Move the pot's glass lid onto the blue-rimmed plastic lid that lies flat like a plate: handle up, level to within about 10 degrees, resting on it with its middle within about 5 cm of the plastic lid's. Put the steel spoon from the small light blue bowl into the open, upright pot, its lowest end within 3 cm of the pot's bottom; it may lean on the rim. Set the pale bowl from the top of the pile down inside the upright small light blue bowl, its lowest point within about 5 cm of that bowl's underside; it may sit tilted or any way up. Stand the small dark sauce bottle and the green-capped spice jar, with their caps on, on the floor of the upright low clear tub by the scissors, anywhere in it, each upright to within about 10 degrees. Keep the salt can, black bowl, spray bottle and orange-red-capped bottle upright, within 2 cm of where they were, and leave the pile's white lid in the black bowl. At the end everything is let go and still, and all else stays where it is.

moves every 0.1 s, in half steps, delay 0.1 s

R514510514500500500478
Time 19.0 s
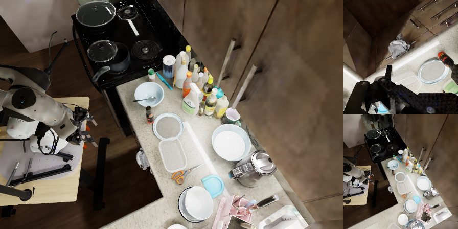C562 R412725350521597512512486598089e283667376

R528520528500500500478
R548530546498500502481
R562538558496500502492
R570542564496500504500
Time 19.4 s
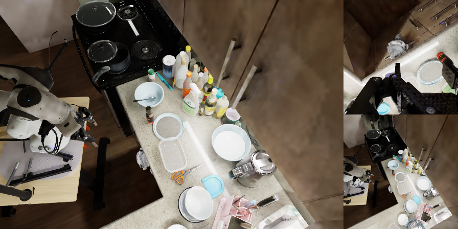C562 R415728354521597511512487598067e285665375

R574544564496500504500
R574542564
R574542564498502502500
R574540562498502502500
